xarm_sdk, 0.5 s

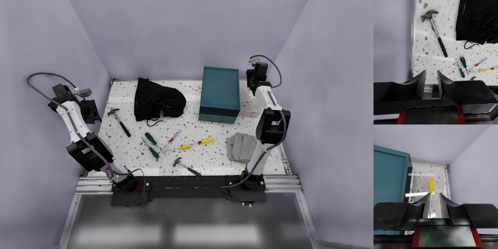R 562 -399 190, 83 -24 -51, -9 -95 30, 27. L 287 475 203, 42 -2 -91, 19 -98 11, 30. Camera -173 12 964, 49 0 -87, -1 -100 0
right.set_servo_cartesian([561.9, -398.8, 189.7, 149.3, -53.7, 20.4])
right.set_gripper_position(269)
left.set_servo_cartesian([287.0, 475.3, 203.1, 173.2, -24.0, 13.8])
left.set_gripper_position(295)

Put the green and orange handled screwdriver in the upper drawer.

right.set_servo_cartesian([514.1, -338.0, 225.5, 149.8, -51.5, 22.9])
right.set_gripper_position(265)
left.set_servo_cartesian([287.1, 475.4, 203.4, 173.2, -24.0, 13.8])
